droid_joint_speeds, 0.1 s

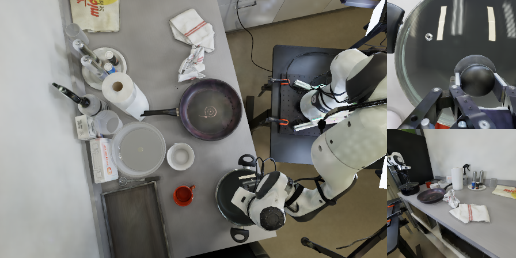R joints 43 19 11 -127 -9 146 43, 323 448 158, 1 -1 -100, -32 95 -1, 46. Camera 554 298 1185, 1 -13 -99, -100 -8 0

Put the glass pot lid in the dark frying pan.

[-0.13, -0.20, -0.07, -0.20, 0.09, 0.01, -0.27, 0.94]
